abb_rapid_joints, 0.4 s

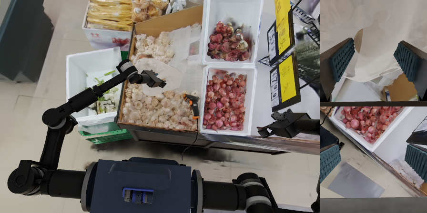R joints 51 -3 -110 101 123 -20, 300 -498 453, 29 -1 -96, 61 -77 20, 84. L joints 4 88 -52 103 -56 -12, 611 -19 172, 45 -31 -84, 65 75 7, 56. Camera 54 -45 1295, 32 1 -95, 7 -100 1
T_ROB_R: MoveAbsJ [51.0,-3.1,-110.1,100.5,122.7,-19.8], vmax, fine, tool0;
T_ROB_R: g_MoveTo 84.4;
T_ROB_L: MoveAbsJ [4.0,88.3,-51.9,103.5,-55.6,-11.6], vmax, fine, tool0;
T_ROB_L: g_MoveTo 55.6;

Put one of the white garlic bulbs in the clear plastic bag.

T_ROB_L: MoveAbsJ [6.4,89.8,-49.2,104.6,-53.9,-10.4], vmax, fine, tool0;
T_ROB_L: g_MoveTo 51.4;
